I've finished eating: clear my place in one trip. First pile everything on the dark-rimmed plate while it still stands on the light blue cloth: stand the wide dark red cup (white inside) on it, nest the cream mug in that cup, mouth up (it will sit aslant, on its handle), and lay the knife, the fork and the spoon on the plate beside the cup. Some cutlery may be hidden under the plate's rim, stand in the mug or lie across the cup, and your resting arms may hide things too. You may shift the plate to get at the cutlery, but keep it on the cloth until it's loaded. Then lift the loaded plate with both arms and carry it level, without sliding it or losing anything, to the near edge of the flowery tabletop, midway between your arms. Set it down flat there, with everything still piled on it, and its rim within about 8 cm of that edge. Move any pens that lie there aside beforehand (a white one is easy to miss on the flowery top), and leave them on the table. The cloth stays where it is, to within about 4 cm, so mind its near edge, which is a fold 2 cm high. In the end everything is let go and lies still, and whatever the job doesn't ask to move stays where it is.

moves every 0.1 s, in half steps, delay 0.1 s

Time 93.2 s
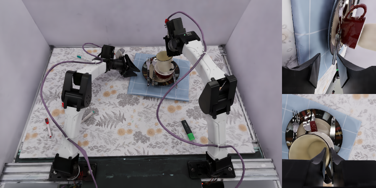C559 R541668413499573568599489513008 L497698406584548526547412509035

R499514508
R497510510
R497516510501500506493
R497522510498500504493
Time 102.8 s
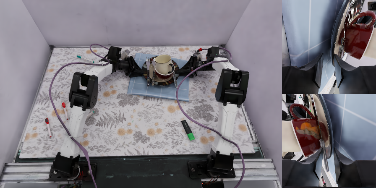C559 R555699408416545531544589492023 L504704409583549526548413510023

R491516507 L510490505
R491516507 L510490505
R492516505 L510490505
R494512503 L508490503
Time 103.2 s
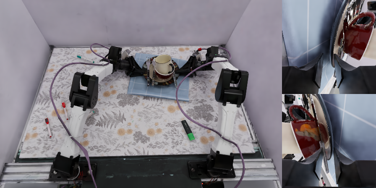C559 R555700408417546532546589492023 L504703410583549526548413509023

R498508502 L506494501
L504496500
hold
R502496502
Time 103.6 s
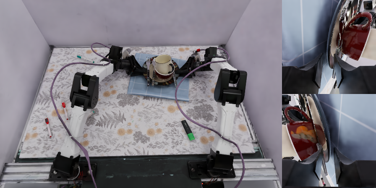C559 R554702408418547531547588491023 L505702410583548527548413508023

R502496502
hold
hold
hold
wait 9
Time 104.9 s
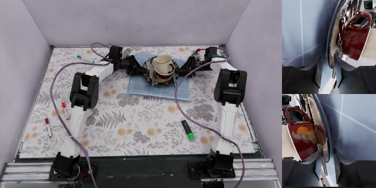C559 R554702409418547532547588491023 L506702410584548527548412508023

hold
R500500498500500502478 L500502498500500500477
R500500498500500502478 L498502500500500500477
R500500498500500502486 L498502500500500500487
L498502500
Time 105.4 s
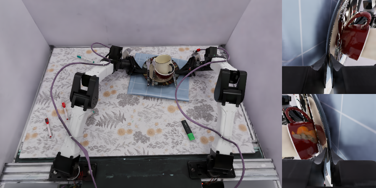C559 R554702409417547532546588491005 L506702410584547527547412508005

hold
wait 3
R500482498 L498484498
R500464498 L498466498
R500446498 L498448498
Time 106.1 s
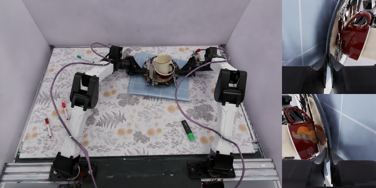C559 R554702409417546532546588491005 L506702410584547527547412508005

R500426498 L498428498
R500410498 L498412498
R500392500 L498396500
R500396504506498499496 L498398504
R501400510510498499496 L499402508510498499496
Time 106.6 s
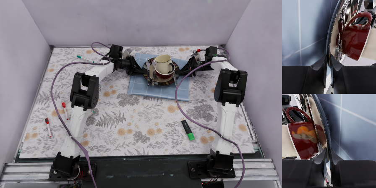C559 R554700407417549529546587485005 L506701409583550523549414512006

R499406514516498501496 L497404514514498497496
R498410518518498502496 L498404518518498496495
R496412518520498504496 L496404520520498496495
R498412520520498504496 L498404520520498496495
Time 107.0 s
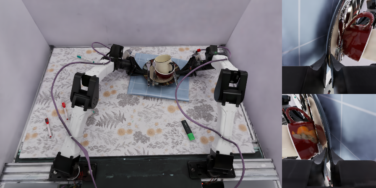C559 R554699406418551527548586483005 L506701407583552522549414515006

R498416520520498504496 L498406518520498496495
R498422518520500504496 L499412516520498496495
R495436512516500505496 L501428512516500497495
R497456506512500503496 L503448508512502495495
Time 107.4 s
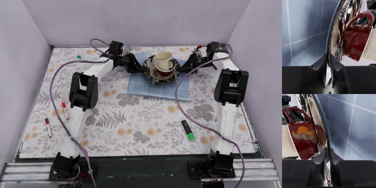C559 R554693408418549529548587487005 L506694409582551525550414512006

R498478504506500503496 L503470506508502495495
L502494502
R498518498 L502508498
R498518498 L502510498
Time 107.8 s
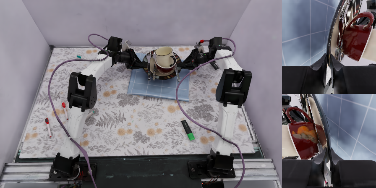C559 R554686409418547532548588492005 L506688410583549527549413507006

R498518498 L502510498
R498518498 L502510498
R498520496 L502510496
R498520496 L504510496
R500520496 L504510496
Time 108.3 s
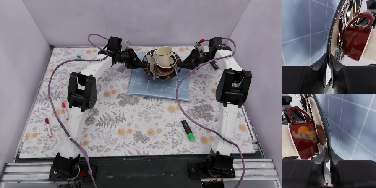C559 R554686409418547533547588493005 L506688411583549528549413507006

R499520494 L503510494
R499520494 L504510496
R497518494 L504510496
R500516496 L504510496
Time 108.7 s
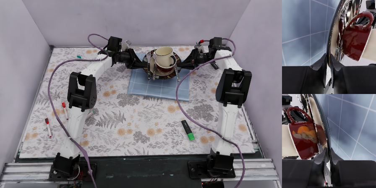C559 R554686409417546532546588493005 L506688410583549528549413507006

R500512496 L502508496
R500510496 L502508498
R500506498 L502506498
L502504500
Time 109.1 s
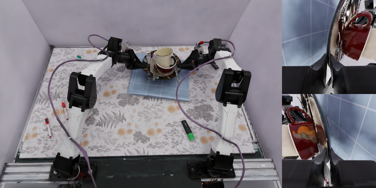C559 R554688409417545531545589492005 L506689410583549527549413508006

hold
R490502475 L490504477
R480504452 L482504453
R469500426 L469500426
R461466423510500495496 L463466423508500501496
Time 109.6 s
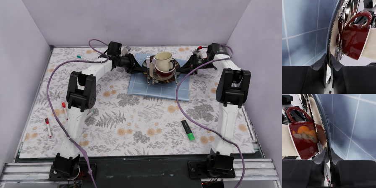C559 R553695403416547528544588484005 L505696404584550523548414514005

R463428445524500494496 L463430443524498500496
R462416451530500493496 L462420451530498499496
R459430449528500496496 L461434449528498500496
R459452445522500496496 L461456445522498500496
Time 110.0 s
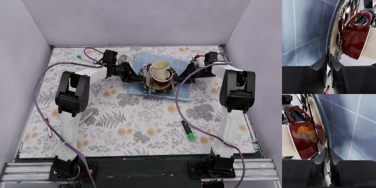C559 R548693389416547527545588484005 L499694391584550522548413515005

R458466437516502497496 L460470437516498501496
R456472436516500495496 L458476435514498503496
R459468439516502497496 L458472437516498503496
R457464440518500496496 L459468439518498502496
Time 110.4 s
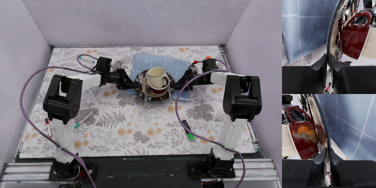C559 R542693376416548527545588484005 L494693378584549522547413515005

R457466442520502496496 L459470439520498502496
R459470441518502496496 L461476441518498502496
R458476437516502497496 L460480437516498503496
R458480437516502497496 L460484437514498503496
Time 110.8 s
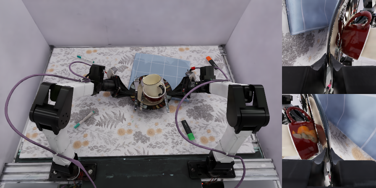C559 R537690364417547528545588486005 L488691365584549523547413513005

R459482439516502497496 L461486439514498503496
R458484437514502497496 L458488437514498503496
R458486437514502497496 L458490435514498503496
R459488439514502497496 L460492437512498503496
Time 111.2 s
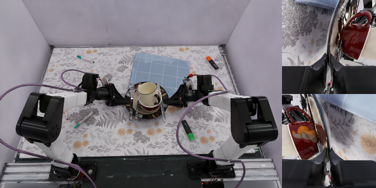C559 R531689351417547528546588487005 L483690353584548523547412512005

R458492435512502497496 L460496435512498503496
R458496435512502497496 L460500437510500503496
R465500447510502497496 L465502447508500505496
R468504453508504497496 L470506452508500505496
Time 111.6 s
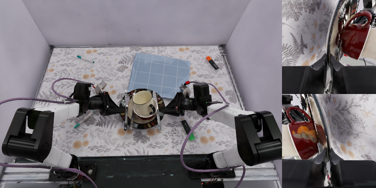C559 R526689340417547529546588489005 L477690341585547525546412511005

R472508460508504499496 L472510460507500505496
R473510464508504497496 L475514462507500505496
R477510472506504497496 L479512472504500504496
R480508480506502497496 L482510479504498504496
